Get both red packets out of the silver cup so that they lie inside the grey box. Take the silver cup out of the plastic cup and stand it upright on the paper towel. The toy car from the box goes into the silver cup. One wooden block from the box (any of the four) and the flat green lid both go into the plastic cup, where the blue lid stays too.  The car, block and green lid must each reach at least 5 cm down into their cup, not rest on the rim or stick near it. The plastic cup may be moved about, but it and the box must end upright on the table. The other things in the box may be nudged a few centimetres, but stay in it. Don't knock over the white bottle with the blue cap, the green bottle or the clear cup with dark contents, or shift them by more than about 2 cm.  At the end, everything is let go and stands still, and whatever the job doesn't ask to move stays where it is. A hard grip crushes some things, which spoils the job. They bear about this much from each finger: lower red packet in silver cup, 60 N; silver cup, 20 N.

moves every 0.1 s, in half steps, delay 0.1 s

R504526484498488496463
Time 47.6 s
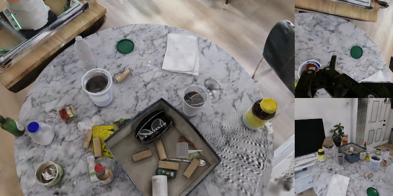C562 R444601406486593534555479581088e363528458

R507550466494476492463
R509560460494472492466
R509572452492468490477
R511576448492464490486
R509568452492466490500
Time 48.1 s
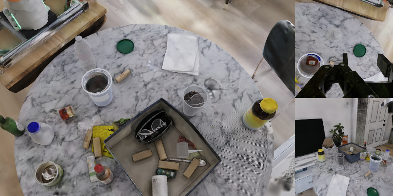C562 R446611400486595528541480589051e365528456

R509570450492464490500
R511574448490462488500
R509566452492466488500
R509570452492466488500
R511572448492464488500
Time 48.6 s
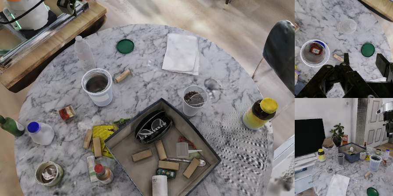C562 R448624392487597521521482596051e369528453

R509564452492466490500
R511570450490464490500
R513574448490462488500
R511566452492466488500
R511570450492464488500
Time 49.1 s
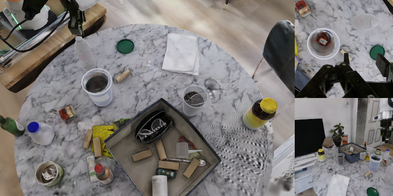C562 R450637383490599513499487599051e373528449

R511572446490462488500
R511564452490464490500
R511570452490464490500
R513572448490462488500
R511566452492466490500
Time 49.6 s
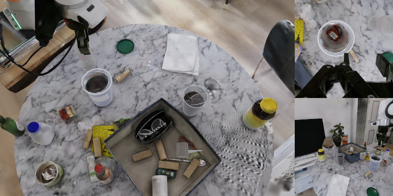C562 R452650375494600506477493597051e379528444

R509572454492466490500
R511574456492466490500
R511568464492470490500
R509566474496480492500
R510558484498488494500
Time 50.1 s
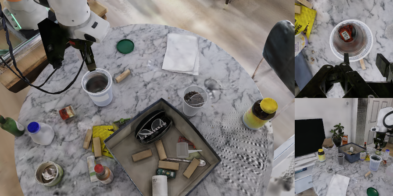C562 R453663368498600500460499592051e386530438

R508550490500494496500
R508542492
R508534494
R508526494
R508522494
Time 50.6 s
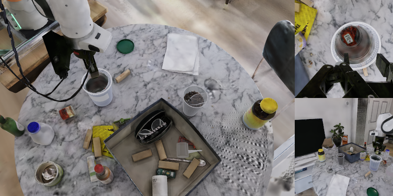C562 R453672367498600500458499591050e392532434

R508520494
R508518494
R508520496
R508514496
R508508496
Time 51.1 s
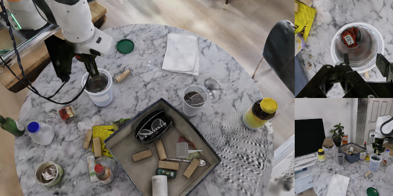C562 R453675366498600500458499591050e394533433

R508504496
R508500496
R506498496
R504500498
hold
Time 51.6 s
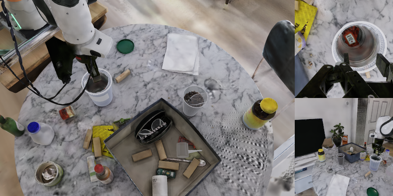C562 R454675366500600500457500590050e395533432

hold
hold
hold
R498520502500492500500
R496540504500486500500
R494558506500482500500
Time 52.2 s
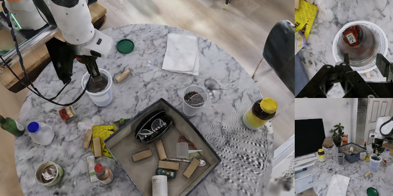C562 R454677366500600500455500589050e396534431

R494568506500484500500
R498568506500488500500
R500562506500494500500
R502544504
R502534502
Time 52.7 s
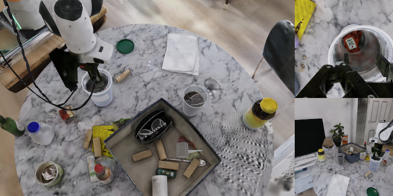C562 R453689367500600500449500586050e402538427

R504528502
R504524500
R504520500
R504520498
R506518498
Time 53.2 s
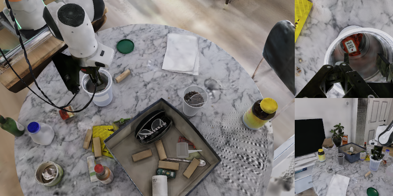C562 R452693367500600499449500586050e405540425

R506520498
R506520498
R504520500
R504518500
R502518500
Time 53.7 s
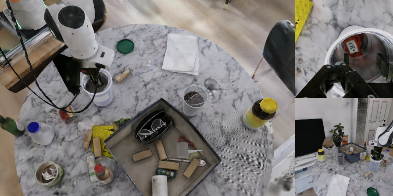C562 R453694367500600499449501586050e406541424

R502514500
R504508500
R504504500
R504504500
R502504500
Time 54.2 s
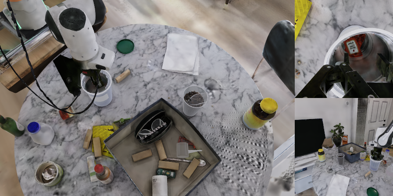C562 R453696367500600500449501586050e407541423

hold
hold
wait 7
R498484502
R498468502
R498424502
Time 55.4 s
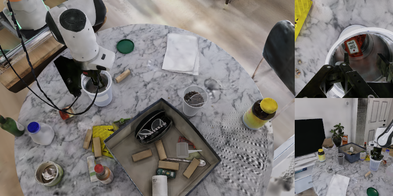C562 R453696367500600500449500586050e406541424

R498382502
R498340500
R496316502
R492352508
R488354510
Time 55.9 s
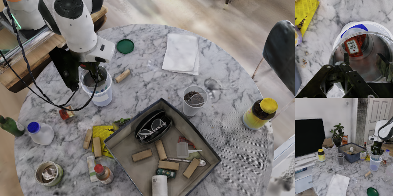C562 R455677365500600502447499585050e397535430

R486356512
R486388510
R488420508
R486452506
R486474504
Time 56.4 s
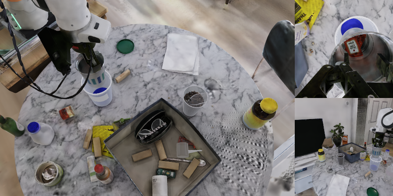C562 R455661366501600502447499585050e387530437

R486482504
R486482504
R488482504
R492484506
R494488506
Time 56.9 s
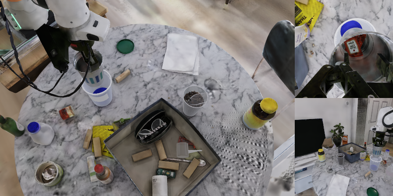C562 R454659366500600500448500586050e385530439

R496494504
hold
hold
R502504498
R504504498
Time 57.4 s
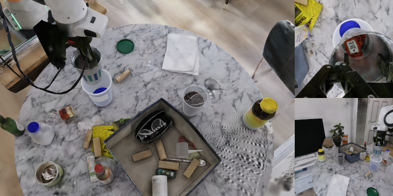C562 R453658367500600500449500586050e383529440

R504504496
R504504496
R504504496
R504504496
R504504496
R504504496
R524488511500514500500
R547472525500530500500
R545472525500528500500
R553462535500534500500
R555456539502542502500
R541462531502534502500
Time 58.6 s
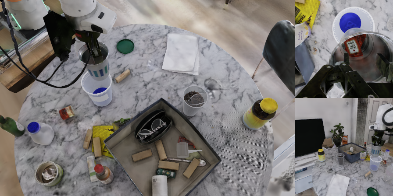C562 R461655372500600500465500594050e384529441

R547456537500538500500
R551454541500542500500
R539462533500534500500
R545462539502536500500
R551462545502542500500
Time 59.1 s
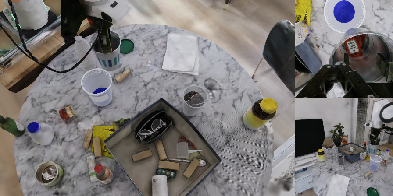C562 R471649378500600499487501599050e385529442

R541470537502534502500
R551472543502530502500
R559478547502530502500
R571480550502532500500
R579488554502532502500
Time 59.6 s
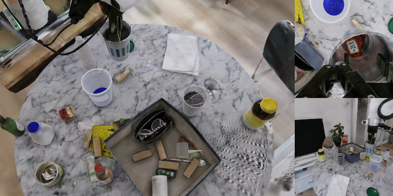C562 R481644386501600499508501600050e387529443

R583494556502532502500
R585498554502532502500
R565500538502524502500
R563500536504524502500
R567500538502526504500
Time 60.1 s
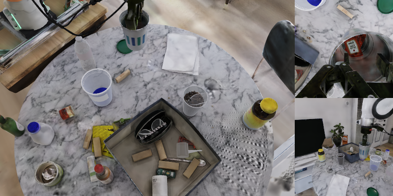C562 R494644395501600499525501597050e393531442

R575498546502530502500
R563498540502524502500
R565502540502524504500
R567506540502526504500
R577508544502530504500
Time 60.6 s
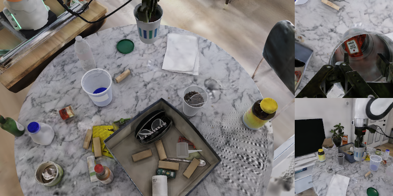C562 R506644404501600500541500591050e401534441

R581520548500534504500
R581530550500536504500
R575536544500534504500
R569548538502534504500
R567558534502534502500
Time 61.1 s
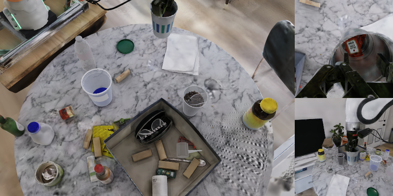C562 R519649413501600500559500581050e411538440

R565564530500536502500
R563574528500536500500
R563578528500534500500
R561582526500534498500
R548562515498526498500
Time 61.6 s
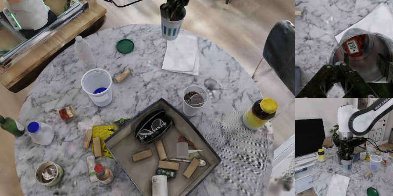C562 R528662420499600501575500566050e422545440

R548562513498526498500
R548564515498528498500
R554572519498532498500
R544558515498526498500
R544566515498524498500
